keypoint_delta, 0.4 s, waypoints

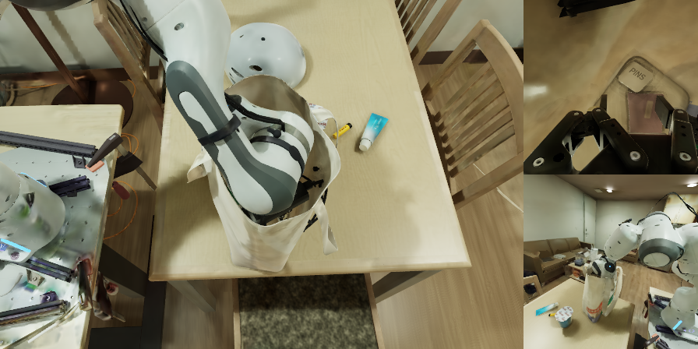R 15 806 264, 23 92 -31, -87 6 -49, 62. Camera 876, 0 89 45, 100 0 0

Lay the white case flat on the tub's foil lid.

R502550490495504493500484469
